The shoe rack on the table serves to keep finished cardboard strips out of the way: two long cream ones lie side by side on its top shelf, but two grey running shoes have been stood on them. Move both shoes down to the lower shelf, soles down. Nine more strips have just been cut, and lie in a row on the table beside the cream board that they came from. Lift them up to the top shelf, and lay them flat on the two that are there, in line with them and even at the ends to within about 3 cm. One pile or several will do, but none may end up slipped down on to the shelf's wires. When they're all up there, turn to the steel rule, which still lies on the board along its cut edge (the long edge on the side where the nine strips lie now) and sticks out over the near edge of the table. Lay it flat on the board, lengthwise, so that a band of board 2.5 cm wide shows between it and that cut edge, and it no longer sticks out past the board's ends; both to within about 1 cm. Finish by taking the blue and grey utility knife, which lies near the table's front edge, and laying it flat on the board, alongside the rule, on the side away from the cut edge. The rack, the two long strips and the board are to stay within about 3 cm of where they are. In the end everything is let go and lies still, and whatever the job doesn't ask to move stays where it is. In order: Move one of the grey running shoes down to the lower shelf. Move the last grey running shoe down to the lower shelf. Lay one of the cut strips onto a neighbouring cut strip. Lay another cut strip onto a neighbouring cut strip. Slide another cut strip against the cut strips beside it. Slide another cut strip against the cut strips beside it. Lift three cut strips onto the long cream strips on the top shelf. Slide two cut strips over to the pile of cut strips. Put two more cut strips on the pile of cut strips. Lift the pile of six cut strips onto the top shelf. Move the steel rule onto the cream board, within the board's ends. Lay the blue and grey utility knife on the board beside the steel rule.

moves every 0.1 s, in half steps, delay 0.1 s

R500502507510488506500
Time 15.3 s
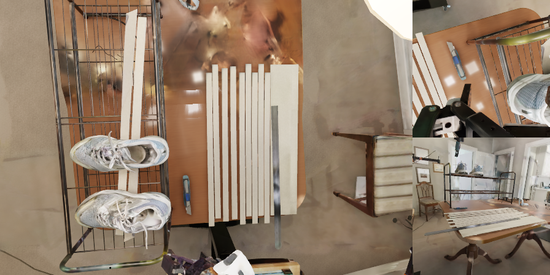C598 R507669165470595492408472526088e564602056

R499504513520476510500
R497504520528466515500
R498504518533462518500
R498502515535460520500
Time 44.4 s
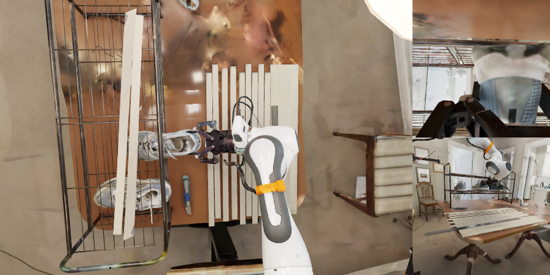C598 R508725231411545493507500400069e566641129

R429498489499506497490
R425498488498506499490
R422498489498506499490
R419500490498508499490
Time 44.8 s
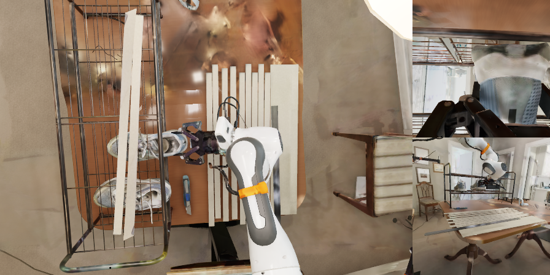C598 R496725231411545493508500400069e562641128

R431502490499506497490
R438506490499506497490
R449508492499506497490
R455510493498506499490
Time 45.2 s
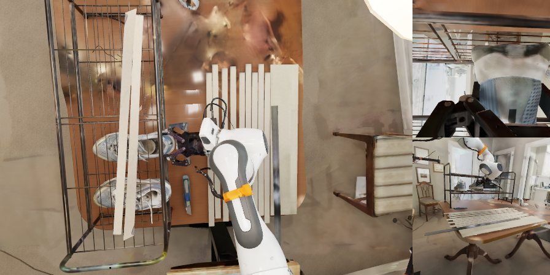C598 R485724230411545493507500400069e558641128

R461512494498506499490
R467514496498506499490
R476520497498506499490
R482526498498506499490
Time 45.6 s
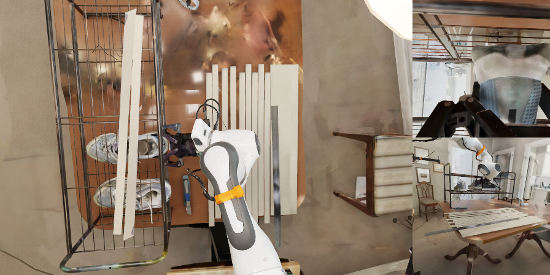C598 R480725229411545494507500400069e556641128

R487530499498506499490
R488530500
R487530501
R487524501
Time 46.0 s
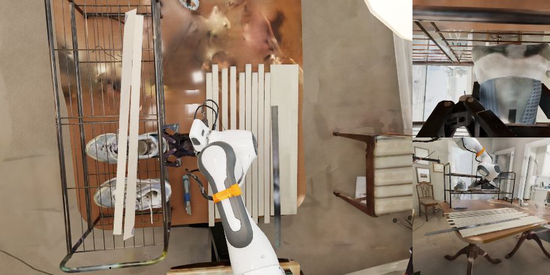C598 R479727229411545494506499400069e556642128

R487518501
R489514503
R491512504
R493510500
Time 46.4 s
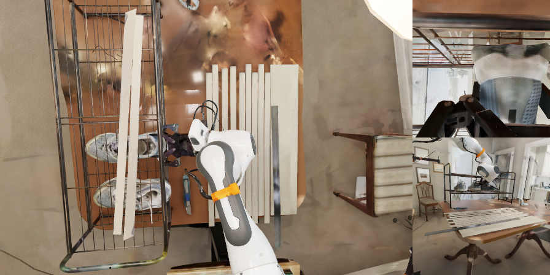C598 R478729229411545494505498400069e555642128

R497508498
R502506497
R506504499
R506500499
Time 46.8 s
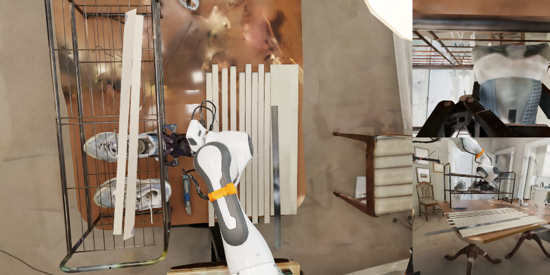C598 R476730229411545496504499400069e554643128

R504498498
hold
R499496497
R499496497
R499496497
R499498497
R501498498
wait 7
R499498497500500500520
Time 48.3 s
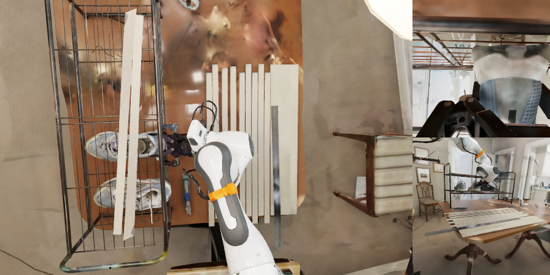C598 R477730229411545496504499400068e554642128

R501498498500500500520
R501498498500500500520
R501500498500500500514
R531502500500500500505
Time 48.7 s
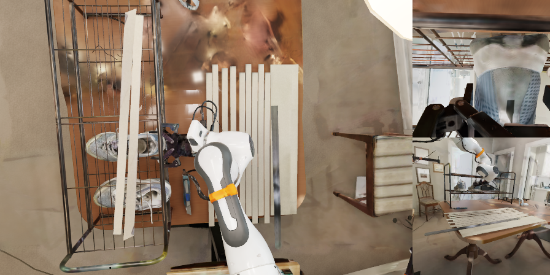C598 R477729229411545496504500400086e554642128

R561502500
R588500503
R574498502
R578498499
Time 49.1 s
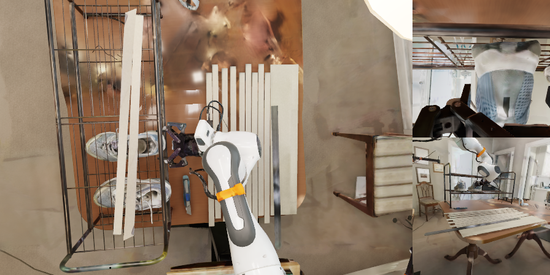C598 R484729230411545497503499400088e556641128

R580500496
R584502494499498497500
R589506482495504492500
R590512469491510487500
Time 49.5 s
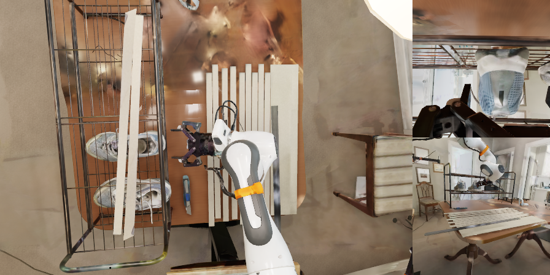C598 R496728231410544498502499400088e561639127

R573520447486520482500
R557526432480528476500
R543530421478536472500
R536530416475540468500
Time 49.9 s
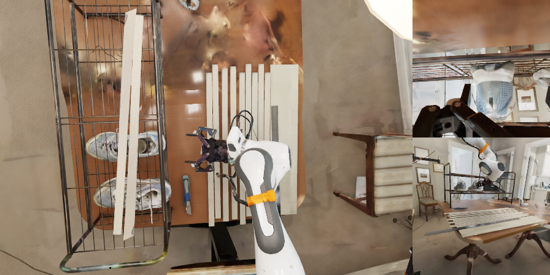C598 R507731225414550503492493401088e563632122

R534528412475542468500
R534526412474544470500
R537526415476544471500
R539526418476544471500
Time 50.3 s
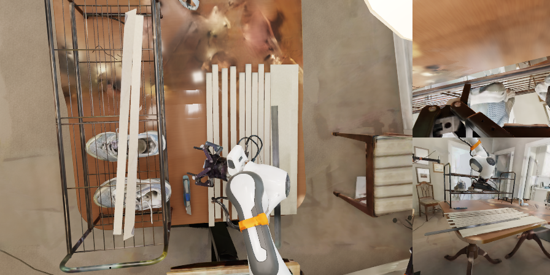C598 R512735214424563512471483406088e561621112

R540526421476544471500
R539526423476544471500
R539524423476544471500
R538524425476542471500
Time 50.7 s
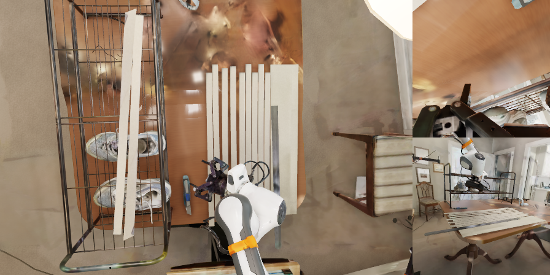C598 R517740202436575519449477417088e559614102

R539524426476542471460
R538522427478540472460
R540522428479540470460
R539520430479540470467
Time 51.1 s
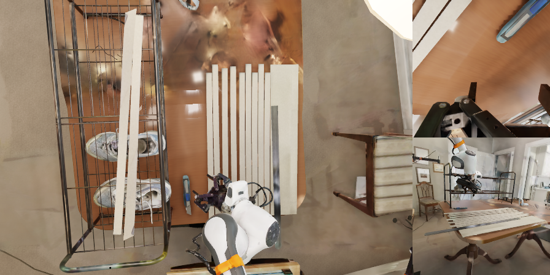C598 R523745190451585520430475434071e558610094

R538520432479542470477
R536518435480542471487
R535518437480542471500
R535516437480542471500
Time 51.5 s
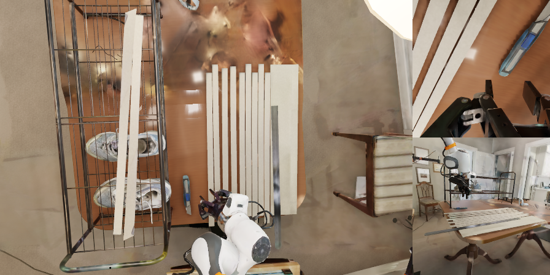C598 R530751177470594515413479456042e558608088

R534516439482542472500
R533516440484542473500
R530516441484542473500
R529516443484540473500
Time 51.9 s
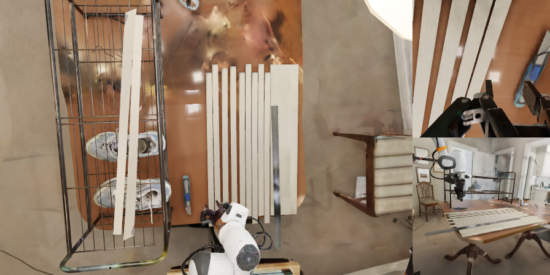C598 R535754166485599508404487475042e558606085

R520522437486534477500
R514528433488530481500
R505522451494520487500
R499526450498512492500
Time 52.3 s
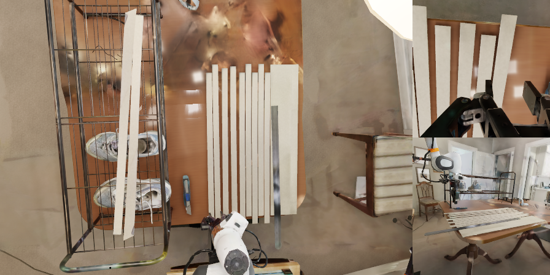C598 R539759154497600501400497492042e559606083

R493530451500506496500
R492538445504504498500
R487548452
R485552464
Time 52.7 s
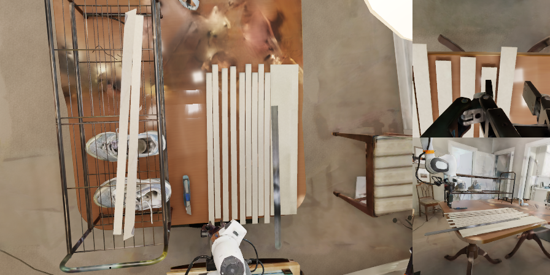C598 R540765144500600498400500496042e558606083

R482554479
R484552492
R487546501
R491538511
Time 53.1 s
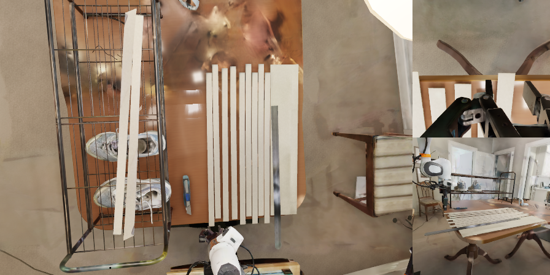C598 R539771136500600498400500498042e554607086

R494530517
R493526522
R491524525
R490522527
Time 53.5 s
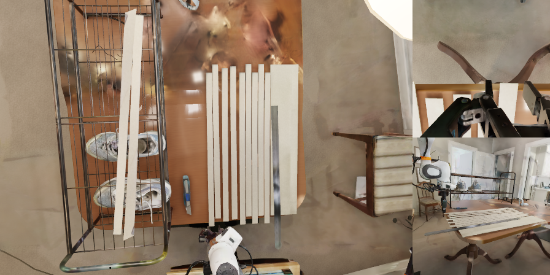C598 R539775135501600498400501498042e552609090

R487520528
R487518528
R486518529
R486516529
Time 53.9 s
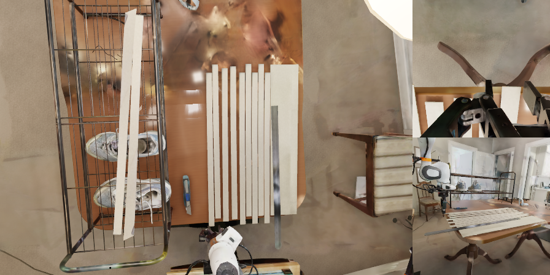C598 R540776134501600499400501498042e551610092

R486516529
R485514531
R484514530
R484514530
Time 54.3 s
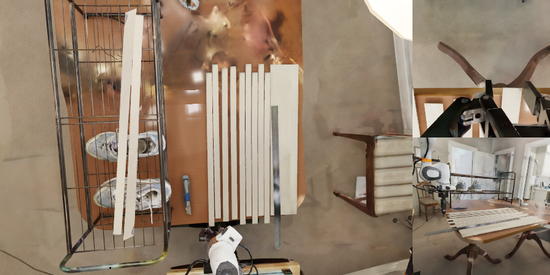C598 R540777134501600499400501498042e551611093

R485514528
R485514528
R486514529
R486514529
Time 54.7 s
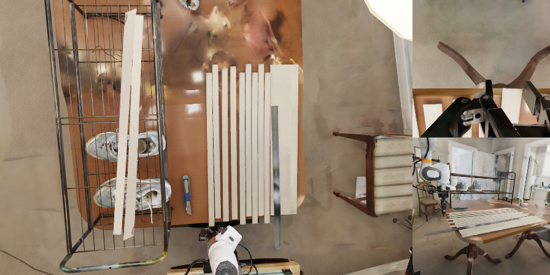C598 R539778134501600499400501498042e551611094

R486512529
R485512528
R485510528
R485510528
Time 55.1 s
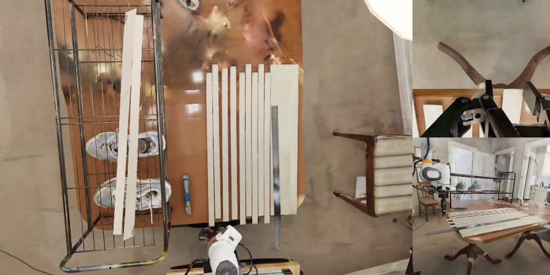C598 R539778135501600499400501498042e550612095

R488510523
R492508516
R497506508
R498504503
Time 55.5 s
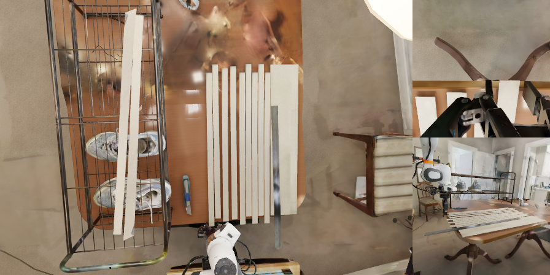C598 R538779138500600500400500497043e550613097

R500504500
R500504500
R500500500
R500496500
R500496500
R500496500
R500496500
R499496497
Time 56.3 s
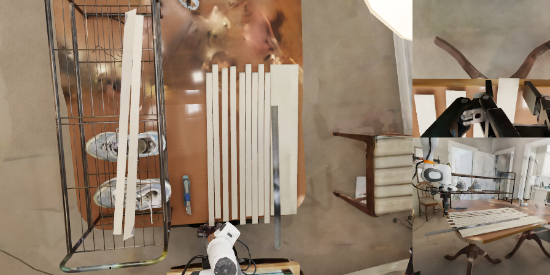C598 R538779138500600500400500497043e550613097

R500496496498500499460
R500496496498500499460
R500494496498500499460
R500500500500500500500
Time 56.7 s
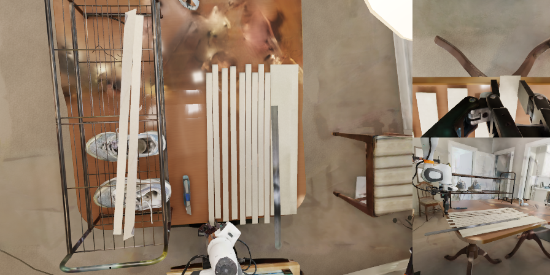C598 R538779139500600501400500497027e550613097

R500500500500500500506
R500500500500500500506
R500500500500500500506
hold
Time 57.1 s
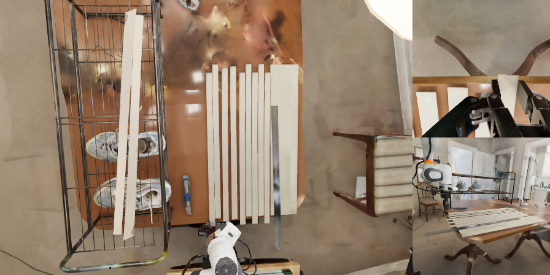C598 R538779139500600501400500498029e550613097

hold
hold
R500498500500500500470
R500498500500500500470
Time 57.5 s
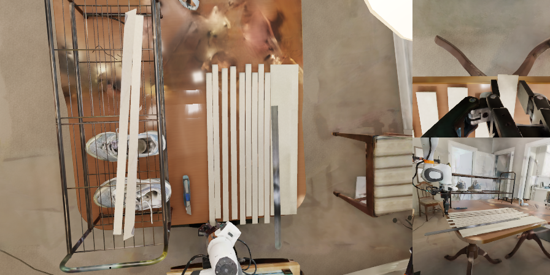C598 R538779139500600501400500498028e550613097

R500498500500500500473
R499500497500500500476
R499492497500500500476
R499486497500500500476
R499474497
R499464497500498500490
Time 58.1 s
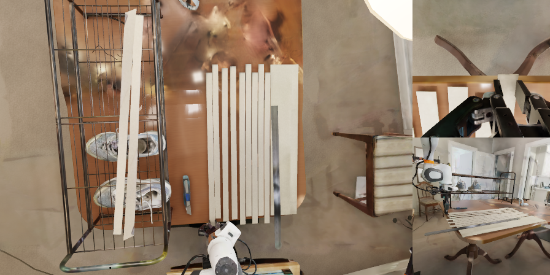C598 R538779139500600501400500498023e550613096

R496466510
R493470519
R490478527
R490486534
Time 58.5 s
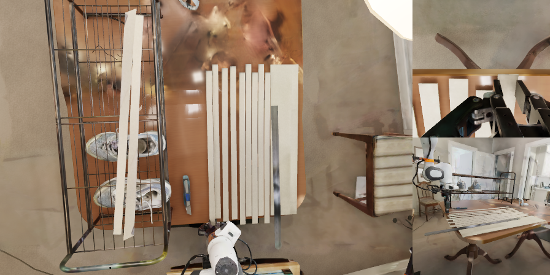C598 R538776142500600502400500497023e550612094

R489490536
R491496537
R496504526
R498512515
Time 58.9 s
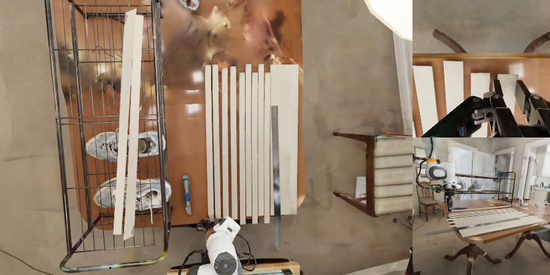C598 R536775147499600502400499498023e550612095

R501514506
R503514502
R502510501
R501508503
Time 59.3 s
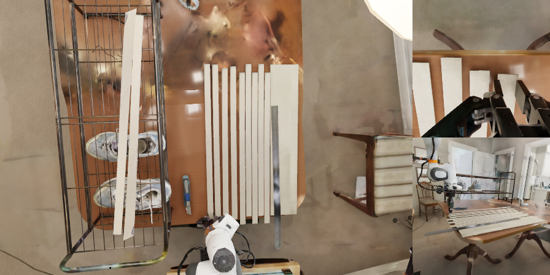C598 R536777148500600501400500497023e549613097

R501504503
R500502504
R501500503500498500514
R501500503500498500513
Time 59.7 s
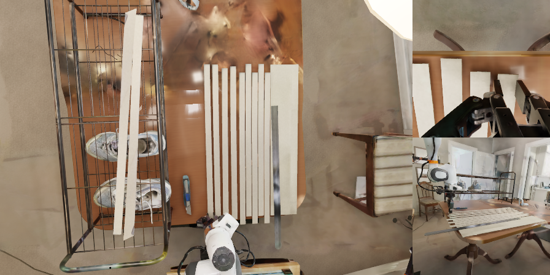C598 R536778148500600501400500497023e549614098

R501498503500498500513
R501498503500498500507
R515484498
R533472492
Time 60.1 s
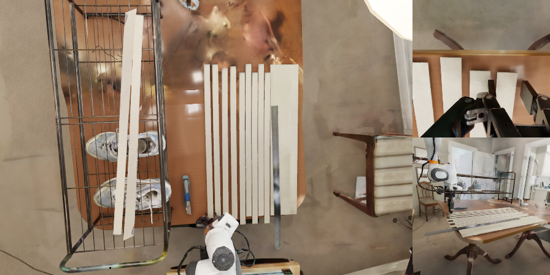C598 R536778148500600501400500496037e549614098

R560472483
R584472472
R593476464
R598478460
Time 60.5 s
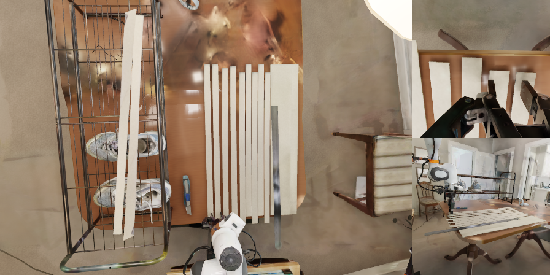C598 R544777148501600501400501496037e553613097

R597480462
R593480464
R586482464
R574482468502500501500
